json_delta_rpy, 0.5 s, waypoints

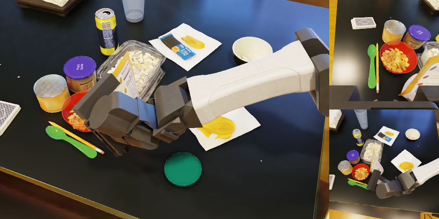R 556 152 98, 74 -35 -57, -31 -94 17, 27. Camera 316 539 712, 19 -62 -76, -95 -30 0

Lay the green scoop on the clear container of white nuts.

{"arm": {"position": {"x": 62.7, "y": 13.4, "z": -18.1}, "rotation": {"roll": -3.1, "pitch": -5.7, "yaw": 2.8}}}
